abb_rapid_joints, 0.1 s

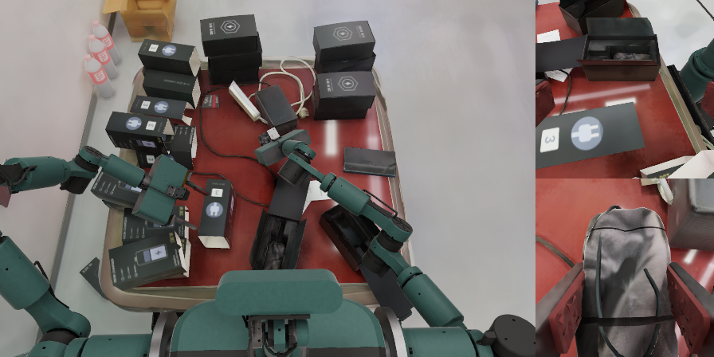R joints 162 -112 27 34 32 -53 -153, 646 -2 86, 56 32 -76, 49 -87 0, 39. L joints -60 67 90 -114 -32 -57 -40, 359 186 247, -20 -74 -64, -96 27 0, 86. Camera -38 11 1183, 46 0 -89, -2 -100 -1
T_ROB_R: MoveAbsJ [162.0,-111.8,26.9,34.1,31.7,-52.7,-153.3], vmax, fine, tool0;
T_ROB_R: g_MoveTo 39.2;
T_ROB_L: MoveAbsJ [-60.3,67.5,90.5,-114.2,-31.9,-57.1,-40.0], vmax, fine, tool0;
T_ROB_L: g_MoveTo 85.6;

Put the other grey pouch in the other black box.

T_ROB_R: g_MoveTo 0.0;
T_ROB_L: g_MoveTo 85.8;
